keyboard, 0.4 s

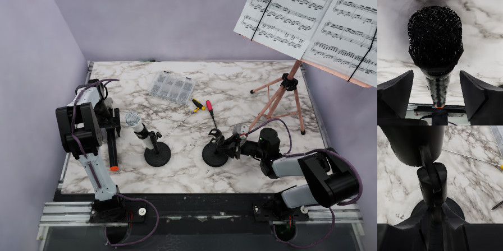R 124 868 403, -94 15 30, 30 -1 95, 16. L -336 934 486, 2 100 -6, 97 -1 23, 68. Camera 963, 0 87 50, 100 0 0

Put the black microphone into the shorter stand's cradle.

R> x16 L> x1
